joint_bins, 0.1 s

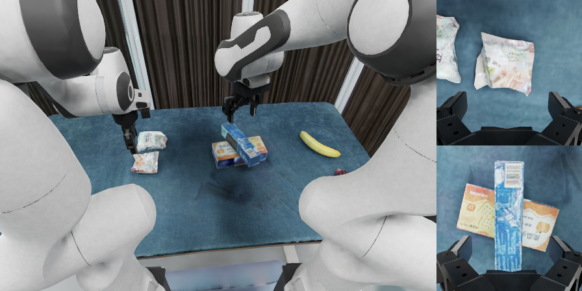R joints -37 6 57 -128 -6 128 132, 489 -74 201, -5 -1 -100, -47 88 1, 81. L joints 29 -6 -23 -150 -4 145 41, 429 299 142, 0 0 -100, -97 -22 0, 85. Camera -205 21 749, 71 -1 -70, -2 -100 0

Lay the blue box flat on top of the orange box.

done
